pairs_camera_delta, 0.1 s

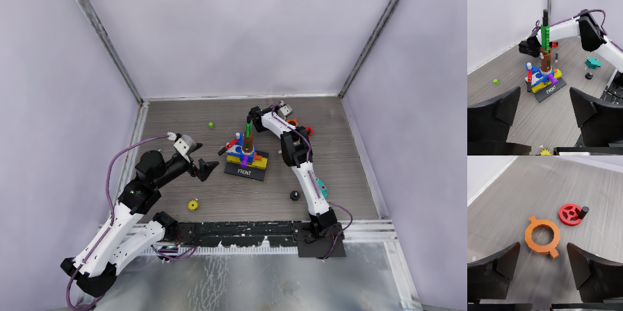R 279 -157 1130, 89 -23 40, 41 78 -46, 84. L -89 -6 737, 75 -52 41, 66 65 -38, 89. Camera 956, -3 -49 -87

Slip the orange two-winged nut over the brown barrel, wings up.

R: position x=+5 y=-6 z=+6 rotation rx=+0.6 ry=-0.3 rz=-0.3 grip=+1 | L: position x=+0 y=+0 z=+0 grip=+1
